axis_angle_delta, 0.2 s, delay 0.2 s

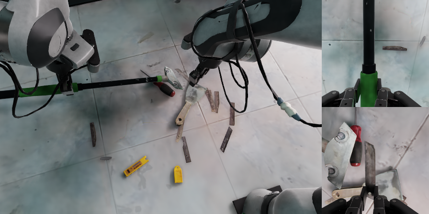R 482 -226 85, -6 31 -95, 48 -82 -30, 17. L 515 186 202, -6 24 -97, -100 -2 5, 31. Camera 148 -5 755, 38 -10 -92, -28 -96 -1

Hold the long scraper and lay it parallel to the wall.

right position: 0.0 1.0 0.6; rotation: -0.94 0.23 0.23 1.9; gripper: 0.0
left position: 0.0 0.0 0.0; rotation: -0.75 -0.05 -0.66 0.2; gripper: 0.0
